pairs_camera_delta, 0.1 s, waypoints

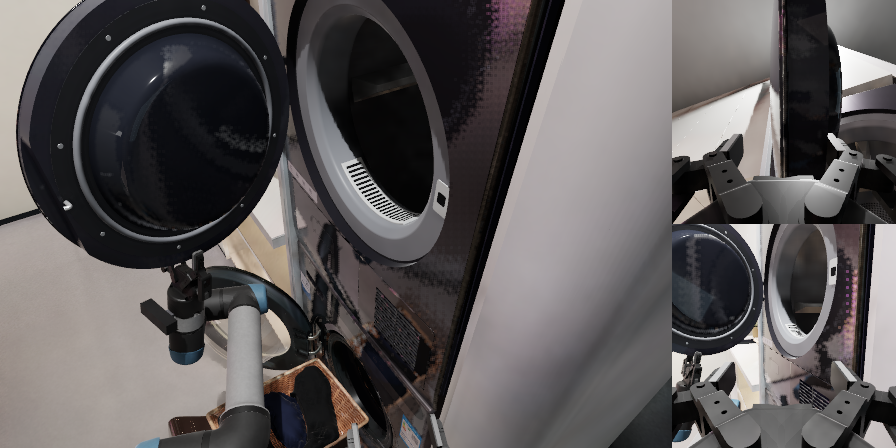R 68 239 547, -11 -73 68, 99 -8 7, 85. L -298 45 914, 15 -85 -50, 77 42 -48, 71. Camera 1735, -1 -75 -66

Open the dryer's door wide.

R: position x=+1 y=+2 z=+0 rotation rx=+0.5 ry=-0.5 rz=-0.2 | L: position x=-21 y=-16 z=+22 rotation rx=-0.6 ry=+4.2 rz=+4.8 grip=+1
